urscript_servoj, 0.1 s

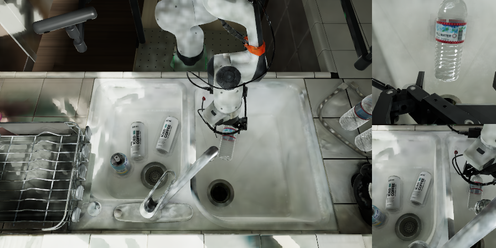R joints 19 -5 8 -163 22 164 15, 341 165 -78, 4 12 -99, 17 98 13, 88. Camera 736 23 839, -41 -2 -91, -5 100 0
servoj([0.3292, -0.0894, 0.1344, -2.8530, 0.3803, 2.8586, 0.2642])
rq_move(0)

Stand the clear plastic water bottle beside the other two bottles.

servoj([0.3514, 0.0115, 0.1439, -2.8227, 0.4400, 2.9110, 0.2588])
